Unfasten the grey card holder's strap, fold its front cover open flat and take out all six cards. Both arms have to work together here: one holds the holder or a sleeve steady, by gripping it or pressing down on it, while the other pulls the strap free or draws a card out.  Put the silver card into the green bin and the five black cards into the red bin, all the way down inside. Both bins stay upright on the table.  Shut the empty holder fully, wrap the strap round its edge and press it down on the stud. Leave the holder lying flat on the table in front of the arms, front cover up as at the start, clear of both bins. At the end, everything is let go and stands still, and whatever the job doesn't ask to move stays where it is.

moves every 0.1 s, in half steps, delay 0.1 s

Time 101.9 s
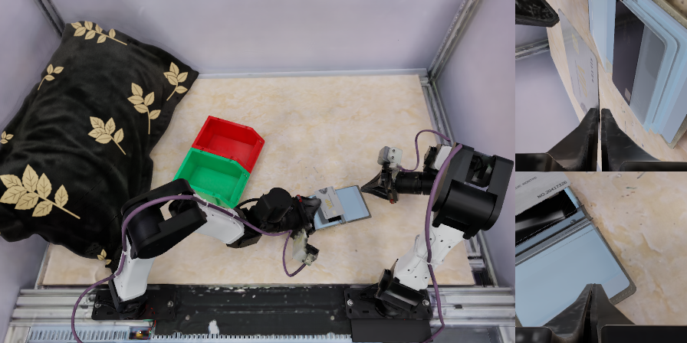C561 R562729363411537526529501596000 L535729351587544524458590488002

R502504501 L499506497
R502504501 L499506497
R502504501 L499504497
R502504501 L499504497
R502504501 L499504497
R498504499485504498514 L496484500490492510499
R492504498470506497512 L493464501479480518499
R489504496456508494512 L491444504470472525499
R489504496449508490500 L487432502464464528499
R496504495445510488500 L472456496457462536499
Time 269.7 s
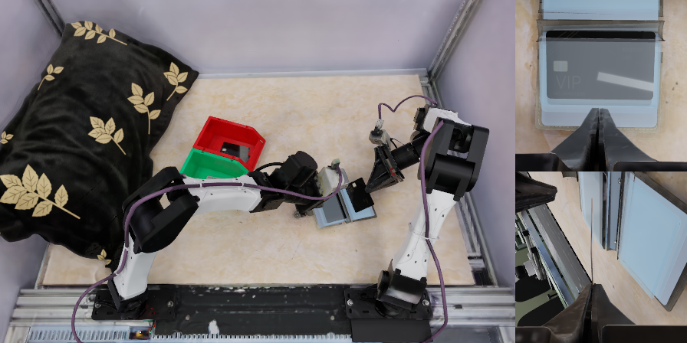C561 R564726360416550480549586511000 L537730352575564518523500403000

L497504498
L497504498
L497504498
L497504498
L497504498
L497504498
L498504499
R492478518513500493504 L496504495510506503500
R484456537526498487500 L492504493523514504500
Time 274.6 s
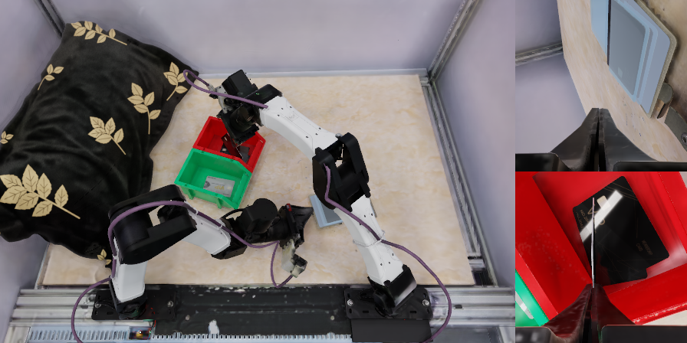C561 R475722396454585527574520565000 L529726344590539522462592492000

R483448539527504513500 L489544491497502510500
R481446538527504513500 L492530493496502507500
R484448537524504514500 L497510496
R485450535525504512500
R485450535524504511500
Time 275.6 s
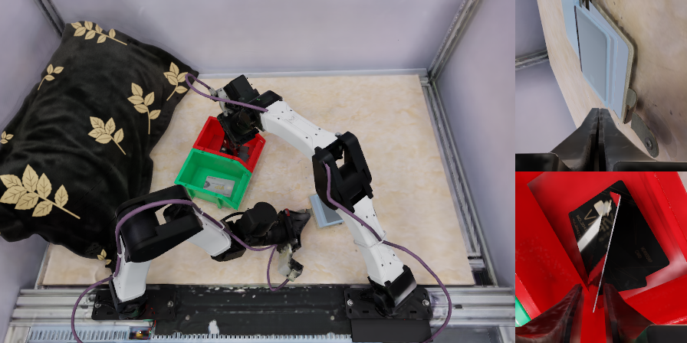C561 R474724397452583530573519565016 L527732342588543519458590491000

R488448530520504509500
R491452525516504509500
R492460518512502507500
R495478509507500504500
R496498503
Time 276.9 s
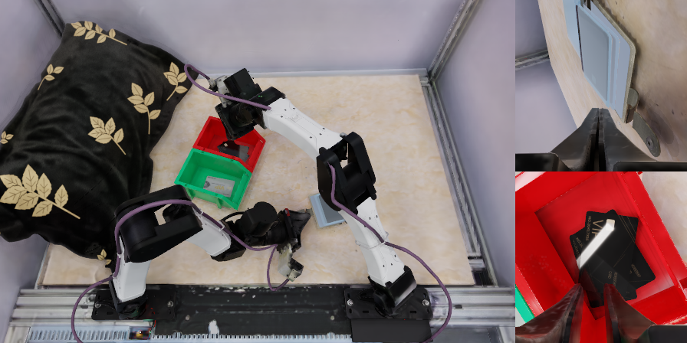C561 R472717401449577538574516566016 L527732342588543519458590491000

R501506498
R501506498
R501506498
R525478484490508492500
R549452470481514485500
R573448456475520479500
R589456446471524477500
R589484442470524476500
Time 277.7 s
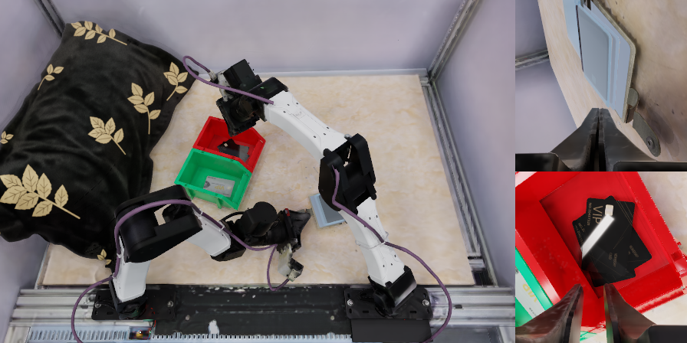C561 R477710397455582535577516561016 L527732342588543519458590491000

R597490440468526475540
R603484443471526477540
R601480446477526480540
R603488443478524481523
R605500439477522483519
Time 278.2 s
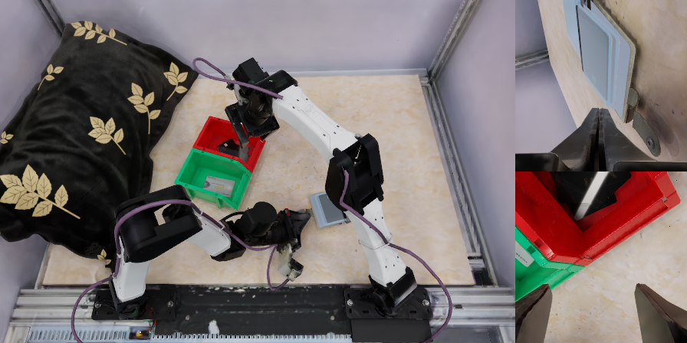C561 R491709389470592527586514549069 L527732342588543519458590491000

R602510440477522483508
R602518440477520483500
R599520441479520484500
R600522439481518485500
R574512454486514488500
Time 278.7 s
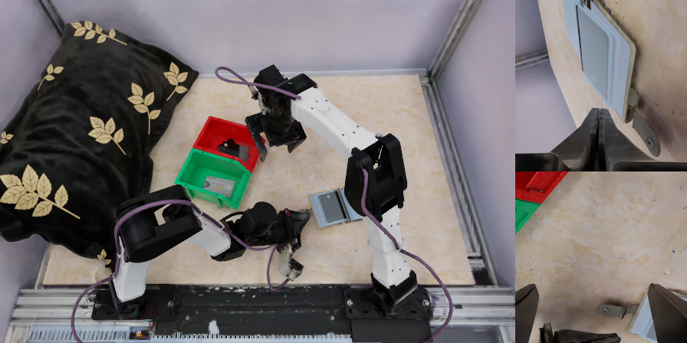C561 R507713379481597517591511539077 L527732342588543519458590490000

R573510456488514489500
R575512455488516489500
R590524440483518486500
R574514457488516489500
R573512458488514489500
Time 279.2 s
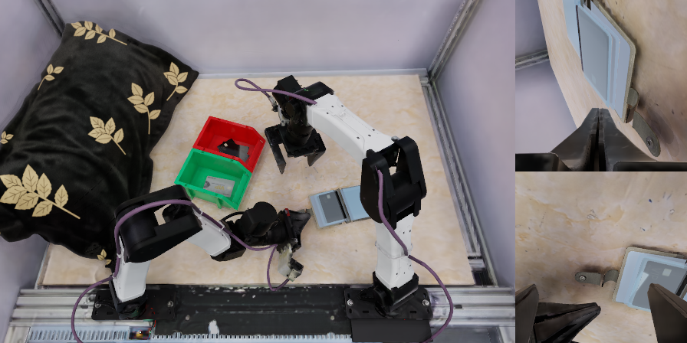C561 R520715372488599511595508532077 L527732342588543519458590490000

R575516452486514488500
R588524439483516486500
R573518451486514488500
R572524453487512486500
R567530453488510489500
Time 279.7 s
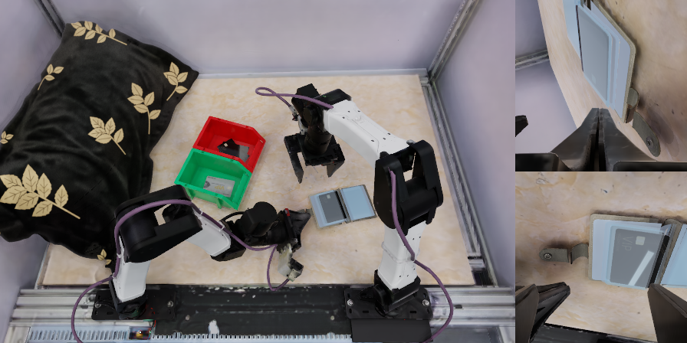C561 R530718366494600506597505525077 L527732342588543519458590490000

R574540445484510487500
R560530458490508490500
R546530471495506493500
R532532475
R531536474
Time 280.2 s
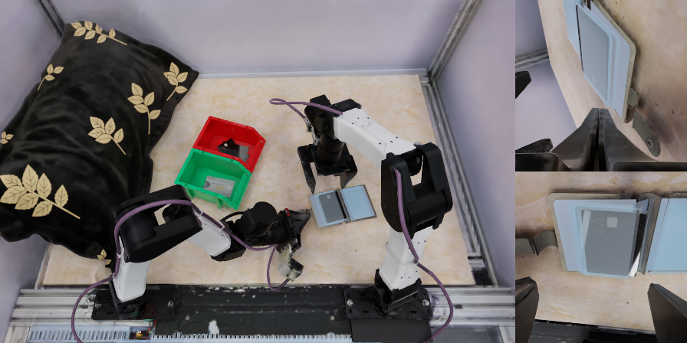C561 R538724360498600501598502519077 L527732342588543519458590490000

R530534478
R526528482
R525524484497500496500
R524522481
R525520480
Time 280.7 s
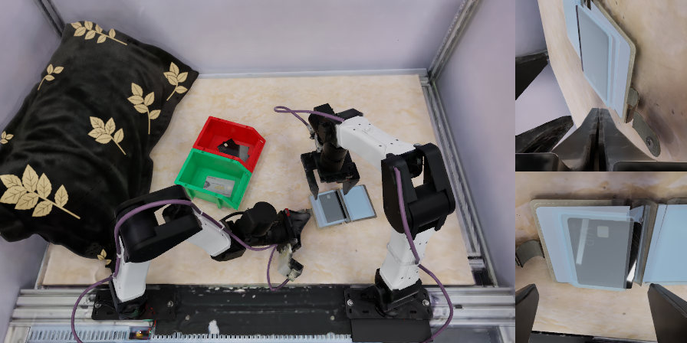C561 R540729359498600501598502519077 L527732342588543519458590490000

R527524476496502495500
R525522475496502495500
R523516479496500495500
R520508481
R519504483
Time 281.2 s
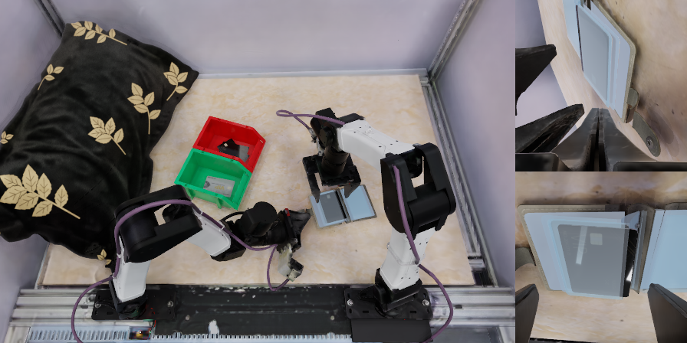C561 R542732358499600501598501519077 L527732342588543519458590490000

R518504480
R518504480
R517504482
R511502488
R507500492
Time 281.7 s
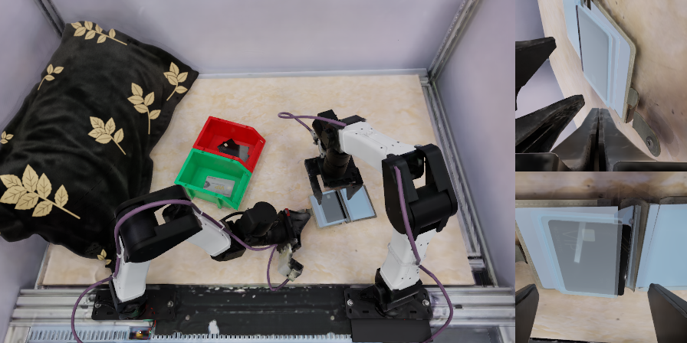C561 R544732357500600500598500519077 L527732342588543519458590490000

R503500495
R500500496
R500500496
R500500496
hold
R497508496500500496490
R495518497501498489490
R490524497502496488493
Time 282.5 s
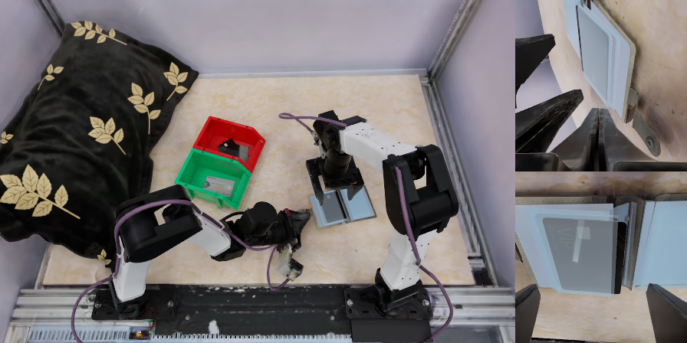C561 R545733356502600499598498519068 L527732342588543519458590490000

R488526498502494485500
R486528501502496488500
R489532503500500491500
R493536505501502494500
R494538503
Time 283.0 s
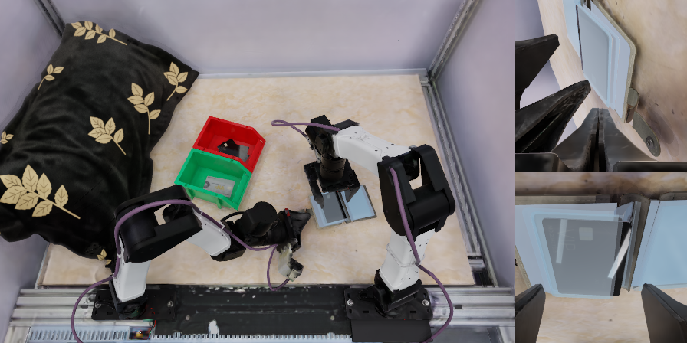C561 R544734355508600501597492523068 L527732342588543519458590490000

R493538505
R491532504
R490528506
R491524504
R489522503
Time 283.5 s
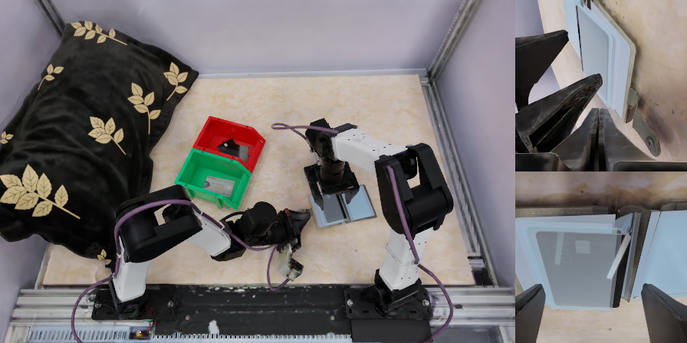C561 R544737356508600502597492523068 L527732342588543519458590490000

R490520501
R490520501
R493518501
R495512502
R495512502
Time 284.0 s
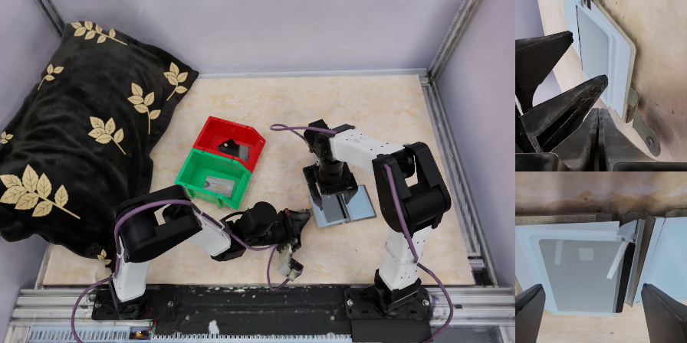C561 R544738356509600501597491523068 L527732342588543519458590490000

R495512502
R495512502
R496510503
R498510503
R498510503
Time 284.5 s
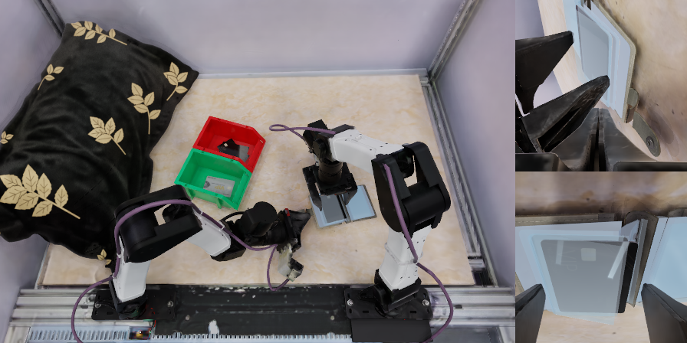C561 R543738355509600501597491522068 L527732342588543519458590490000

R498510503
R498510503
R498510503
R496510503
R498510503
R498510503
R496512503
R496514503497500498500
R496516503
R496518503
R496518503
R496518503
R496518503
R496518503
R496518503
R496518503
R496518503
R496518503
R496518503
R496518503
R496518503
R496518503
R496518503
R496518503
R496518503
R496504503502500501500
R496490503507500504500
R496492503507500504500
R496492503507500504500
R496492503505500503500
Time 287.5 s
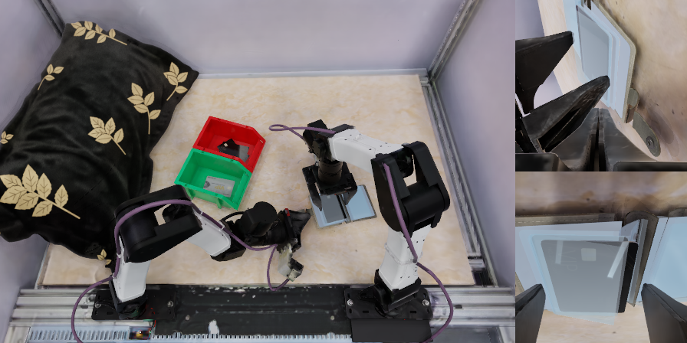C561 R543738355509600501597491522068 L527732342588543519458590490000

R496492503
R496492503
R496496503
R496500503502500501500
R496504503
R498508503498500499500
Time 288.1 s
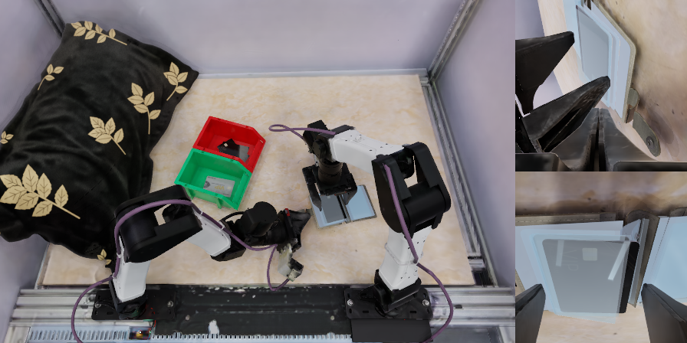C561 R543738355509600502597491522068 L527732342588543519458590490000

R498506503
R498506503
R498506503
R498506503
R498506503
R498506503
R498506503
R498506503
R498506503
R498506503
R498506503
R498506503
R498506503
R498506503
R498506503
R498506503498500499507
R498506503498500499507
R498506503497500501505
R495508502
R495508502
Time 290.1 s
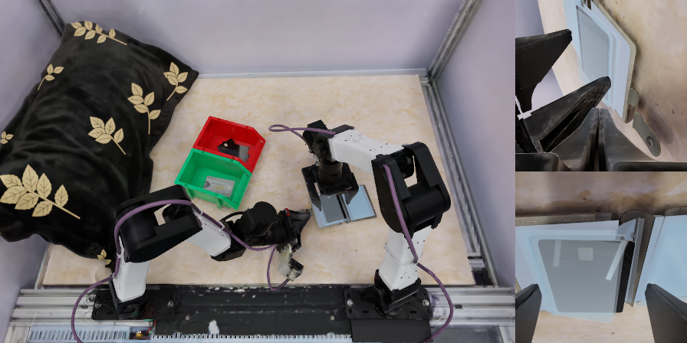C561 R544738356510599502597490522073 L527732342588543519458590490000

R495508502
R495508502
R495506502
R495508502
R495508502
R495508502
R495506502
R495508502
R495508502
R495506502
R495508502
R495508502
R495508502
R495506502
R495506502
R495506502
R495498502502500505500
R495490502504500505500
R495490502504500505500
R495490502503500506500
R495494502
R495496502502500505500
R495498502
R495502502500500504500
R495504502
R495506502498500503500
R495506502
R495506502
R495506502
R495506502
R495506502
R496506503
R496506503
R496506503
R496506503
R496506503
R496506503
R496506503
R496506503
R496506503
R496506503
R496506503
R496504503
R498496499
R500496500
R500496500
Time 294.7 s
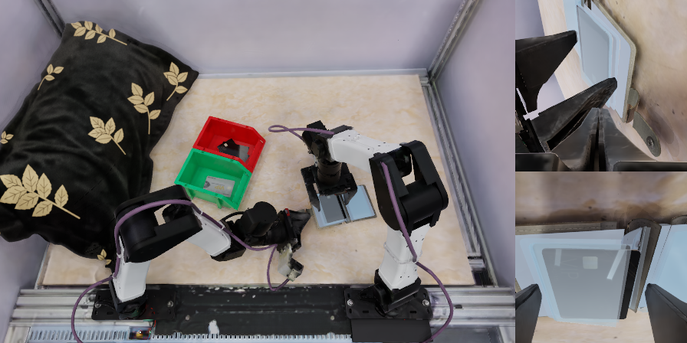C561 R543739356509600501597491522073 L527732342588543519458590490000

R500496500
R500496500
R500496500
R502496501
R503496499
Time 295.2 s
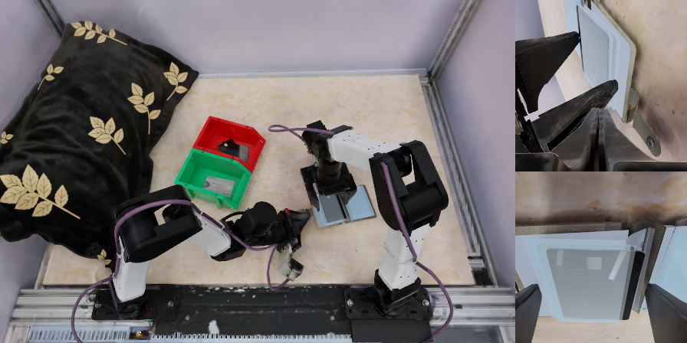C561 R542739356508600501597492522073 L527732342588543519458590490000

R503496499
R503494499
R503492499
R503492499501500498495
R503492499501500498495
R503494499503500499490
R502494501503500499490
R503494499503500499490
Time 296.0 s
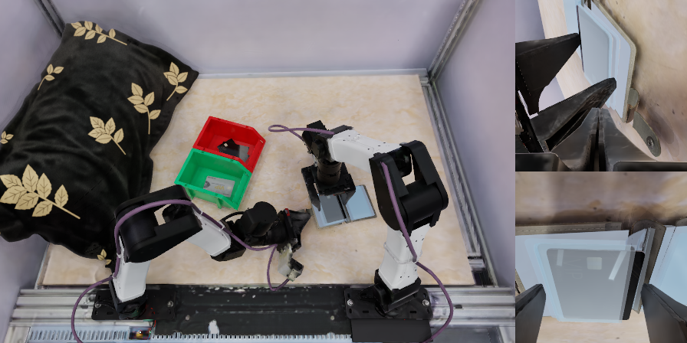C561 R542739356508600501597492522063 L527732342588543519458590490000

R503494499501500498490
R503494499501500498490
R503494499501500498495
R502494501503500499495
R502494501503500499495
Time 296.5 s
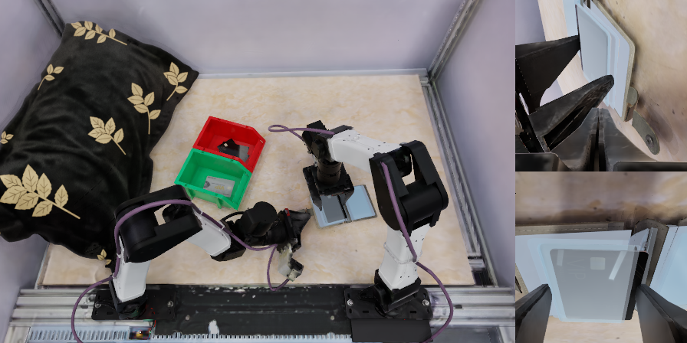C561 R542739356508600501597492522059 L527732342588543519458590490000

R502494501503500499505
hold
hold
R502504497
R502504497
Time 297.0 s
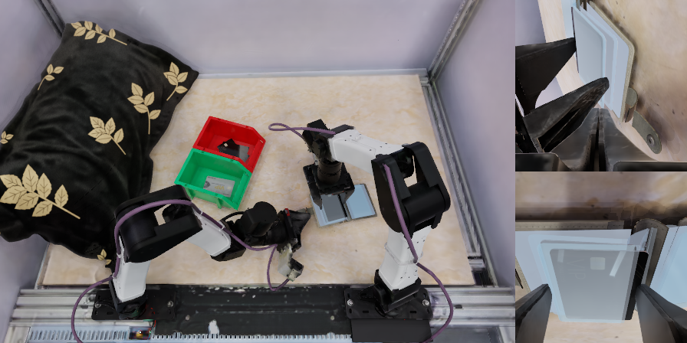C561 R543738356508600503597491522059 L527732342588543519458590490000

R501504498
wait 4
R499496497496500516500
R499492497493500533500
R497486498489498549500
R495480502490498559500
R487478507492494564500
R482478504493492567500
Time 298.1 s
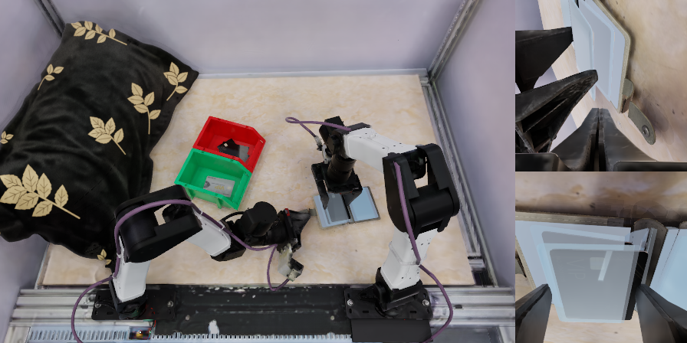C561 R545737355489599497598512518059 L527732342588543519458590490000

R480478503494490570500
R478478502493490571500
R479478500493490571500 L517492502
R479482497492492573500 L532484504
R479484497489492574500 L548484508
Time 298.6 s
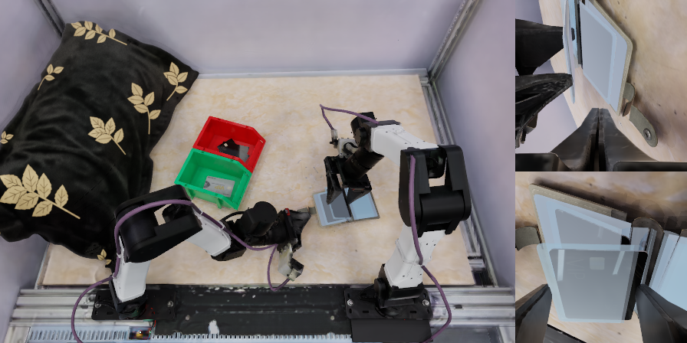C561 R546734356456590494588544517059 L529730343589541520459591491000

R479482500489492574500 L552494506
R480478503490492572500 L547512498496500507500
R482476504493494567500 L537532495494500510500
R484476505495496559500 L527542497493498512500
R485478506499498543500 L514542496493498512500
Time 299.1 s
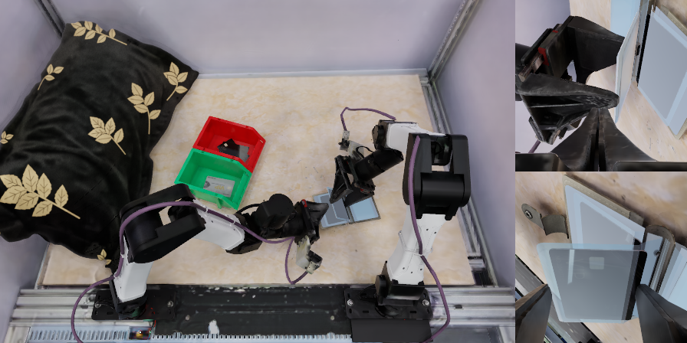C561 R546734355429569486568572514059 L539724345590538520463593493000

R487478507499498538500 L511538497494498510500
R489478508499500534500 L511534497494498510500
R489478512499502536500 L515532497495498509500
R491480513498504537500 L516534495495500509500
R492478514498504537500 L515534494495500509500
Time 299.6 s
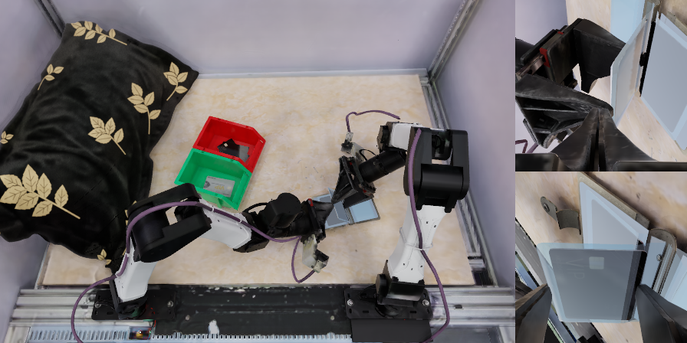C561 R546733354422560483559580514059 L543724346590538521462592493000

R492478514499504536500 L515536494494500510500
R491480513500504530500 L510534494494500510500
R491480513500506525500 L504532493495500509500
R490482515500506521500 L499534493495498509500
R490482515499506518500 L498534492495498509500
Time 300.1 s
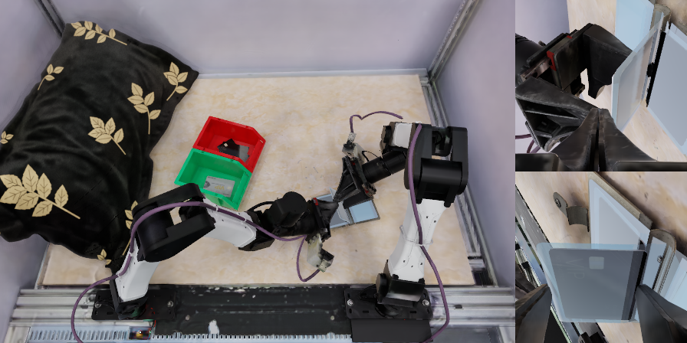C561 R546733354417553482552585514059 L545724346590539520462592493000

R491482516499508518500 L497536494495498509500
R491484516500508516500 L497534494495500509500
R491486511500508512500 L497532494495500509500
R491486509501506510500 L497526494496500507500
R491488509502504508500 L495526493496500507500
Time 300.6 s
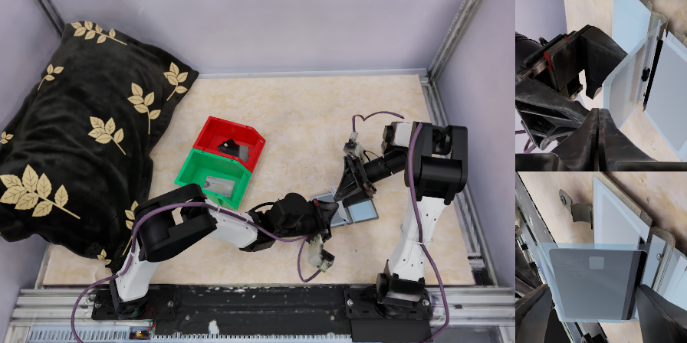C561 R546732355415550482548587512059 L545725346590539521461592493000

R489488508501504507500 L495526493496500507500
R489488508501504507500 L494526494494500506500
R489488508501504507500 L494526494494502506500
R492490507499504506500 L493526492494502506500
R493490505499504506500 L493526492493502508500
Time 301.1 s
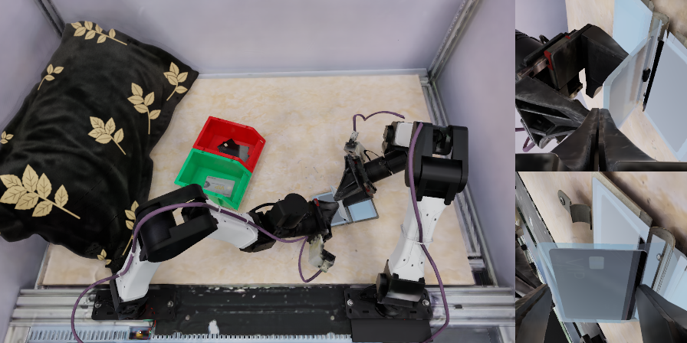C561 R546732355415549483548587513059 L545725346590539522462592493000

R493490505499504506500 L493526492493502508500
R493490505500504504500 L493524492493502508500
R494490503 L493522492494504506500
R494490503 L494522490494504506500
R494492503 L494522490496504507500
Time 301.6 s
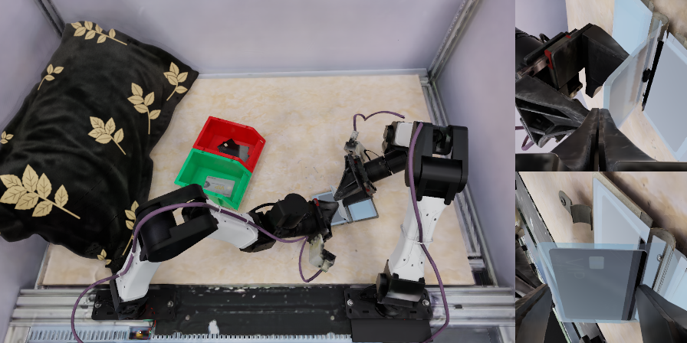C561 R546732356414549484547587514059 L545725347589538523462592493000

R495492502 L494522490496504507500
R495492502 L494522490496504507500
R496492500 L495522488494504506500
R496492500 L495522488494504506500
R496492500 L495522488494504506500
R496492500 L495522488494504506500
R497492498 L495522488494504506500
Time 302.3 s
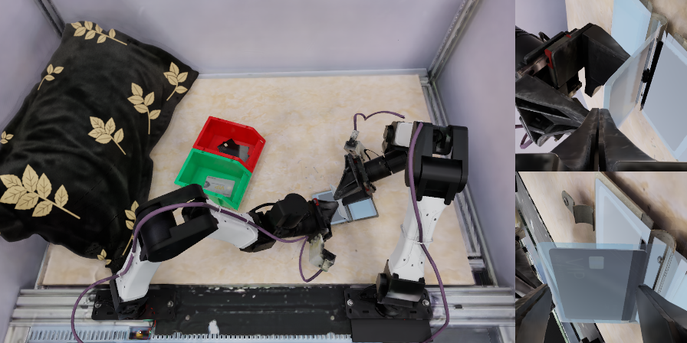C561 R546732356414549484547587514059 L545725347589538523462592492000

R497492498 L495522488496506507500
R497492498 L495522488496506507500
R497492498 L495522488496506507500
R497492498 L496522486496506507500
R497492498 L484516487496506507500
R497492498 L474512485494506506500
R497492498 L474512485496506507500
R497494498 L475522484495506509500
R499496497 L479530484495506509500
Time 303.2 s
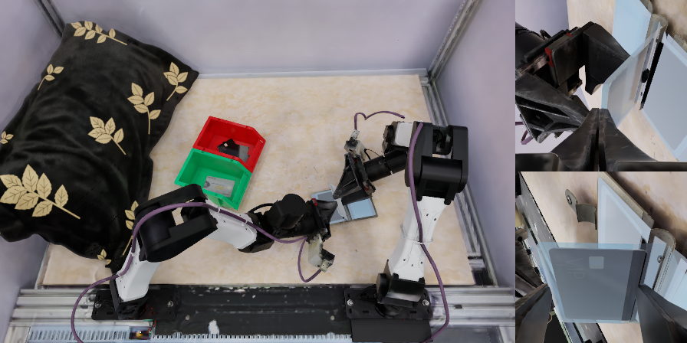C561 R545732357413547485546588512059 L544725347590538524463593493000

R500498496 L481532485495506509500
R500498496 L487532486495506509500
R502498497 L493534487494506510500
R502500497 L500534488494506510500
R502500497 L506534490494506510500
R502498497 L506534490494506510500
